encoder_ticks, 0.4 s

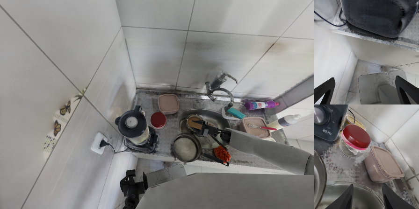R joints 14 -57 37 90 6 36 -7, 385 -261 260, 64 74 -22, 69 -42 59, 44. L joints -57 10 -9 -124 3 26 -6, 189 168 257, 64 -9 -76, -13 -99 1, 89. Torso joints -46. Base. Head -15 60. Camera 175 43 1035, 48 -12 -87, -26 -97 0
2210,1396,2469,3075,2122,2453,1971,44,1399,2159,1950,639,2085,2339,1980,89,-46,0,0,2048,1876,2736

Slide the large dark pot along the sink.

2225,1346,2473,3167,1942,2278,2073,45,1399,2159,1950,639,2085,2339,1980,89,-46,0,0,2048,1876,2737
